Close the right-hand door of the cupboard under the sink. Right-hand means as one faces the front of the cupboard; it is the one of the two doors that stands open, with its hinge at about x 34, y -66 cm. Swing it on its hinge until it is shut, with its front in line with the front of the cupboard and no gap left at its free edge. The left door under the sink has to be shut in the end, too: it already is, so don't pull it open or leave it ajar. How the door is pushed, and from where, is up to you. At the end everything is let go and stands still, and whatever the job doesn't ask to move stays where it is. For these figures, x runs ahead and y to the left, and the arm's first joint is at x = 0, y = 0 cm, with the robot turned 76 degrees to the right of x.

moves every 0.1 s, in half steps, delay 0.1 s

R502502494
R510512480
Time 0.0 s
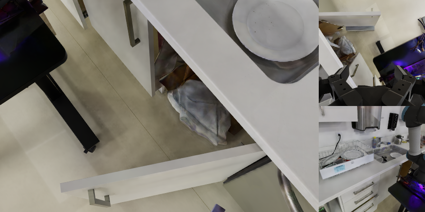C572 R459585312500600499402499482085

R521526456496502500500
R536544429494504500500
R550566401492506500500
R563590379492508502500
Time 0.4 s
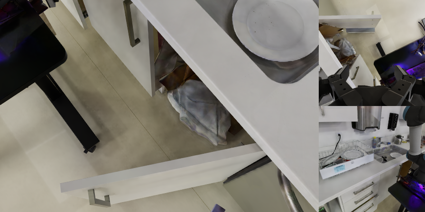C572 R462588306500600497401499483085

R573616362490510502500
R581640352488512502500
R585662348488514502500
R585684350486514500500
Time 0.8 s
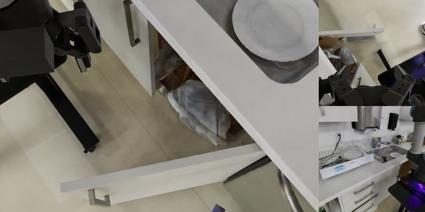C572 R471601288499600492401498488085

R583702358486514500500
R562662395490512500500
R558670407490512500500
R554678417488512500500
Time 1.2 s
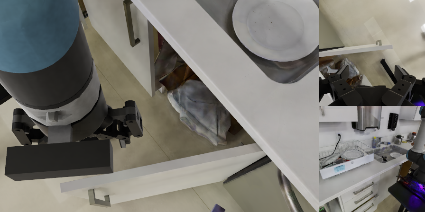C572 R481622272499599487400498493085

R552696423488512500500
R548708431486512498500
R539710445488512498500
R531700459488512498500
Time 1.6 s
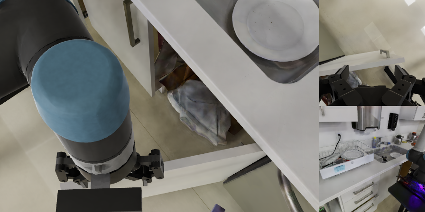C572 R488645262499598481400499498085

R523682472490512498500
R516658484490510500500
R510630494492508500500
R504596500496506500500
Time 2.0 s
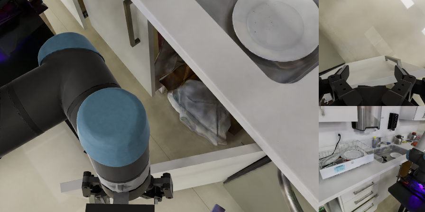C572 R491665258500597476400500503085

R500564504
R498538506
R496522506
R496514506
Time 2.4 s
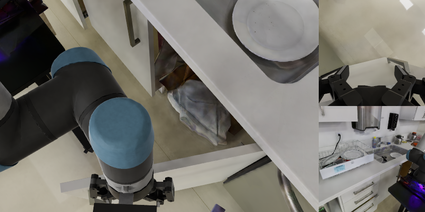C572 R491672257500597475400501504085

R496510506
R496508506
R496506506
R498504506
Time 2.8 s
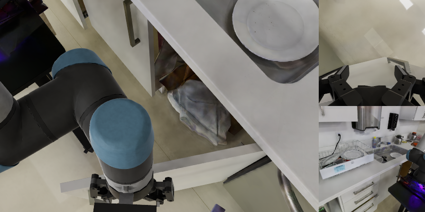C572 R491673258499597475400500505085

R498502504
hold
hold
hold
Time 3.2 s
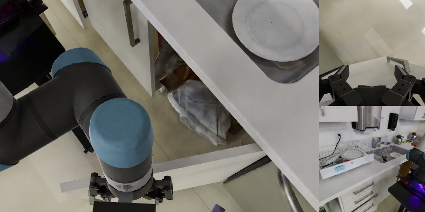C572 R491673259499597476400500505085

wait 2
R502510500502502500460
R502522502506504500460
R502534504510506498460
R502542504512506498490
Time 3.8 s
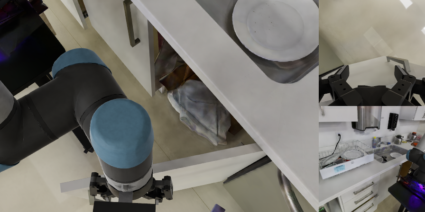C572 R491675259499597477400500506072

R502546504514508498460
R502548504514508498460
R502548504514508498460
R502546504514508498460
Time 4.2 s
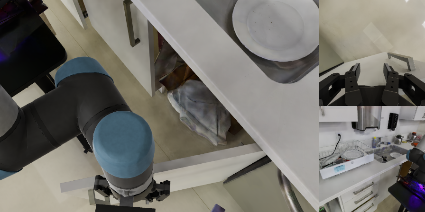C572 R491680260499598483400500508034

R502534514514508498466
R501524526514508496481
R499514534514508496493
R499506542514508494495
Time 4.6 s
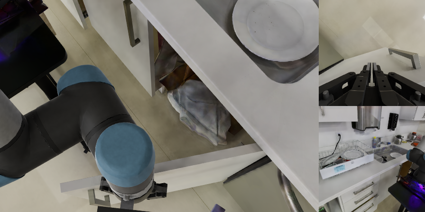C572 R491684262499599488401500512002

R499504546514508494500
R499500548516508494500
R499498550516508494500
R499498550516508494499
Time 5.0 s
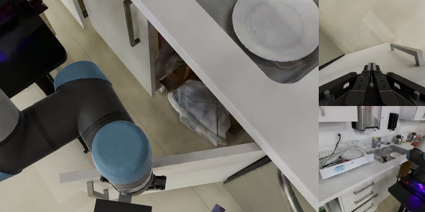C572 R491685268501600495401502515001

R499498538512506496499
R501498538510506496499
R501496538510508496499
R503496542512508494499
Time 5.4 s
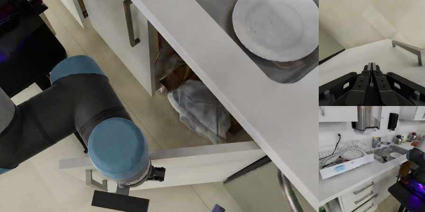C572 R491685273502600500402502518001

R505496546514508494499
R505496548514508494499
R507498550516508494499
R507498550516508494499
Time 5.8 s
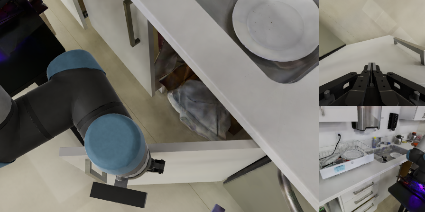C572 R491685278505600505402503521001

R507498548514508494499
R507496548514508494499
R509496548514508494499
R511496548514508494499
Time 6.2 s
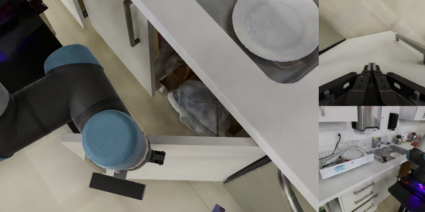C572 R492685284507599511403504525001

R513498548514508494499
R513498548514508494499
R513498550514508494499
R513498550514508494499
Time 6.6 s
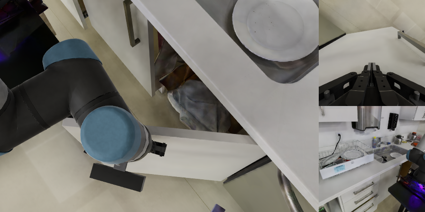C572 R493685290510598517404505528001

R513496548514508494499
R515500548514508494499
R517502546514506494499
R519506546514506494499
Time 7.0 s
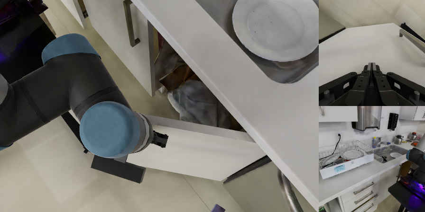C572 R495685295513597522405505531001

R519508546514508494499
R519510546516508494499
R519510548516508494499
R519512548516508494499
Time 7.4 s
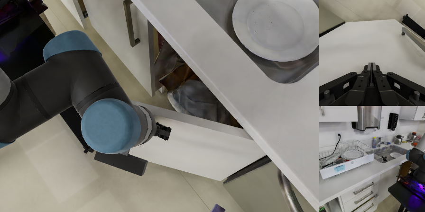C572 R497686301516595527406506535001

R519512548516508494499
R521516546516508494499
R521518544516508494499
R523520543516508494499
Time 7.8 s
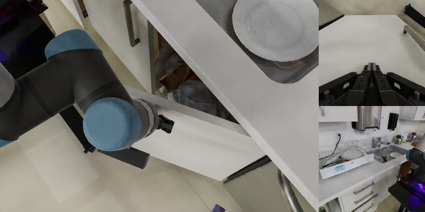C572 R500687306519593533408505538001

R523522541514508494499
R525522541514508494499
R525522541514508494499
R525522541514508494499
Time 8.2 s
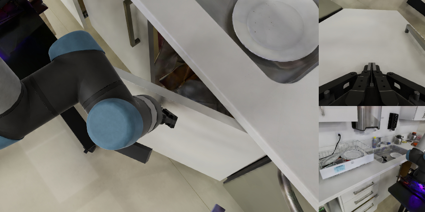C572 R502690311522590537409505541001

R523522539514508494499
R525524537516508494499
R525524537516506494499
R527526535516506494499
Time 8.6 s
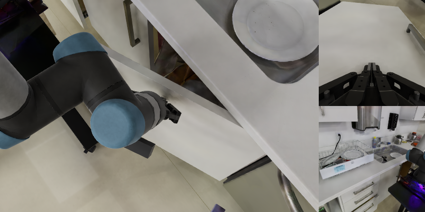C572 R505693316525587542411504545001

R529526533514508494499
R529526533514508494499
R531526531514508494499
R531526531514508494499
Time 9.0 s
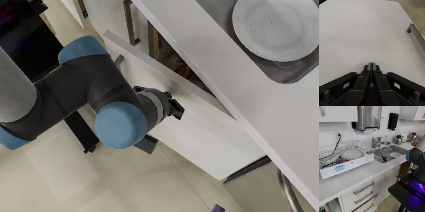C572 R508696320528584547412503547001

R531524529514508494499
R531522529514508494499
R531520527514508494499
R532518523512506494499
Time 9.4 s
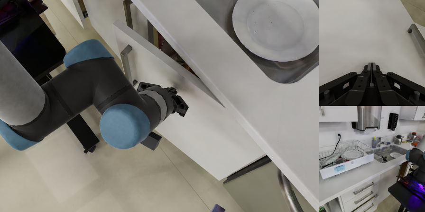C572 R511699324532580551414502550001

R530518521512506494499
R528516519510506494499
R526514517508504496499
R524512515508504496499
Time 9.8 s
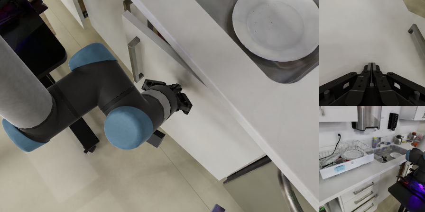C572 R515701327534577554415501553001

R522510512508504496499
R522510510506504496499
R520508510506504496499
R518508508506504498499
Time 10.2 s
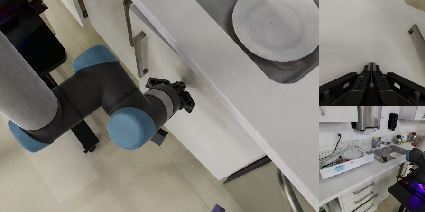C572 R517702329536575556416500554001

R516508508504504498499
R514506506
R514506504504502498499
R512506504
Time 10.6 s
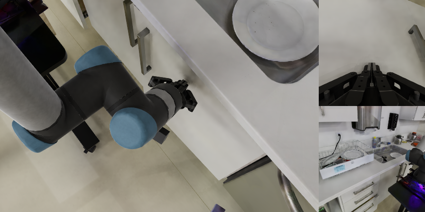C572 R518703330537574557417500555001

R512504504
R510504504504502498499
R510504502
R510504502
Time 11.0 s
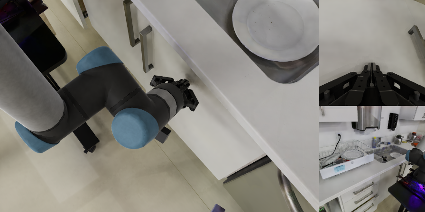C572 R519703331538573558417499556001

R510502502
R510502502
R510500502
R510500502
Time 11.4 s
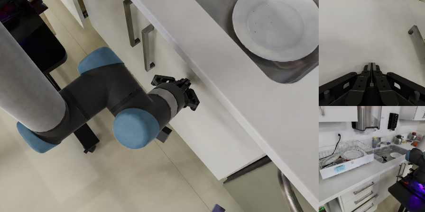C572 R520704331538572558417499556001

R510500502
R510500502
R508500500
R508500500
